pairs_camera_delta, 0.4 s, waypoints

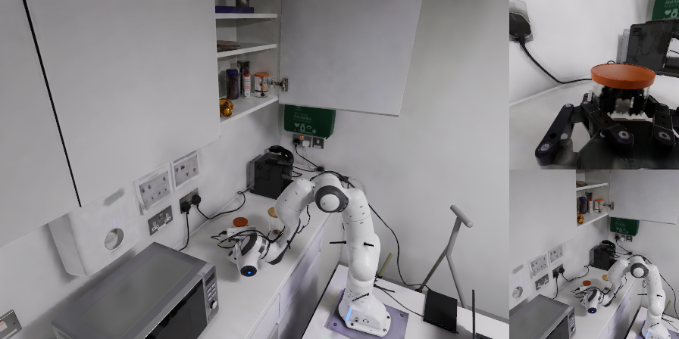R -73 300 1656, -14 -36 92, 99 -6 13, 72. Camera 1071, 0 -90 -43

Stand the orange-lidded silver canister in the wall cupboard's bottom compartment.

position x=+2 y=-1 z=-1 rotation rx=-0.1 ry=+0.0 rz=-0.2 grip=-40
